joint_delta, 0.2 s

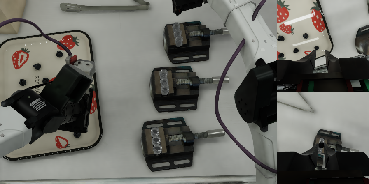R joints 19 136 135 -56 -2 0, 526 -116 129, 49 20 -85, 34 -94 -3, 17. L joints -38 79 51 -38 -7 -26, 226 134 74, 36 -15 -92, -19 -98 9, 25. Camera -5 5 857, 37 -2 -93, -1 -100 2

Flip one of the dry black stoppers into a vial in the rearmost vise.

R505520507480517498483 L496516489493477477501
